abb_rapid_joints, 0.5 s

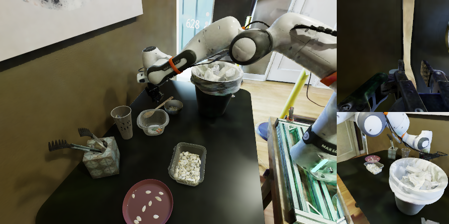R joints -18 68 9 -56 -18 127 -78, 772 -197 74, 5 -12 -99, -96 28 -9, 31. Camera 352 564 655, 32 -72 -61, -93 -38 -3
MoveAbsJ [-17.7,67.9,8.8,-55.9,-17.5,127.4,-78.3], vmax, fine, tool0;
g_MoveTo 30.6;

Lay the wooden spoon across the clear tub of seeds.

MoveAbsJ [-17.7,69.7,9.0,-53.2,-18.3,127.5,-79.2], vmax, fine, tool0;
g_MoveTo 30.4;
